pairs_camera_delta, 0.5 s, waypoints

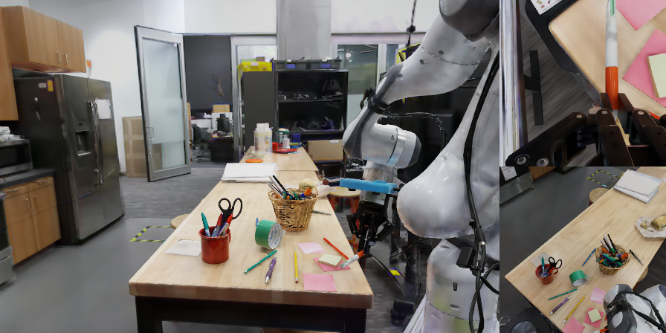R 304 221 849, -27 95 -16, -69 -7 72, 10. Camera 421, -1 -98 -18

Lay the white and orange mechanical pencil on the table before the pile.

position x=-1 y=+7 z=+3 rotation rx=+1.8 ry=+0.4 rz=+1.6 grip=-10
